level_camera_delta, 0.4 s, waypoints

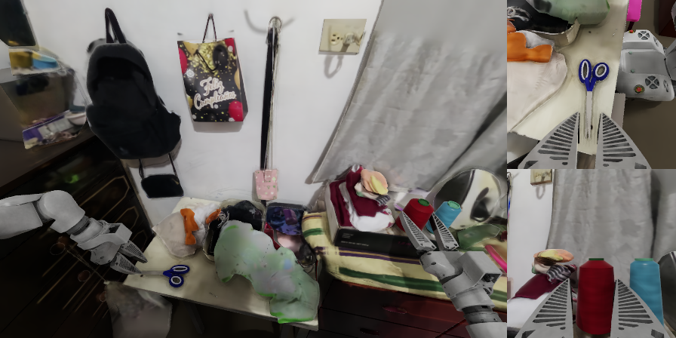R 503 488 423, 2 -15 99, 100 -1 -2, 76. L -400 698 382, 38 92 3, 0 3 -100, 33. Base. Camera 766, 0 59 81, 100 0 0

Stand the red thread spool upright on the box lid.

R498494479500500500502 L500500499500501500501 B500500499
